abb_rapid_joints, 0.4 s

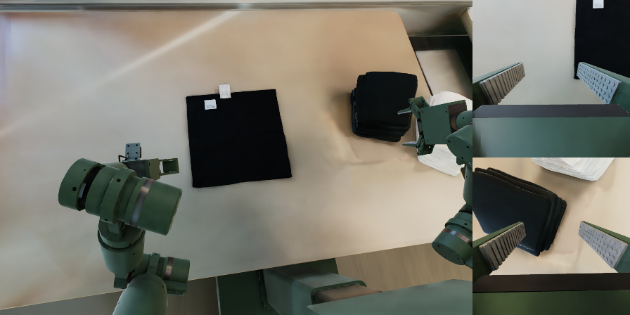R joints 132 -110 58 91 -18 -127 -69, 458 -309 129, 33 -23 -92, -94 -10 -31, 85. L joints -110 -88 108 -139 -7 139 -24, 401 425 151, 32 -3 -95, 0 -100 3, 85. Camera 214 308 774, 29 -15 -95, -13 -99 12
T_ROB_R: MoveAbsJ [132.1,-109.8,57.8,91.3,-18.2,-127.3,-69.0], vmax, fine, tool0;
T_ROB_R: g_MoveTo 85.2;
T_ROB_L: MoveAbsJ [-110.2,-87.5,108.2,-139.5,-7.0,139.3,-23.9], vmax, fine, tool0;
T_ROB_L: g_MoveTo 85.2;

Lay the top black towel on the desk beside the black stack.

T_ROB_R: MoveAbsJ [133.8,-113.8,55.1,84.4,-23.6,-124.3,-55.8], vmax, fine, tool0;
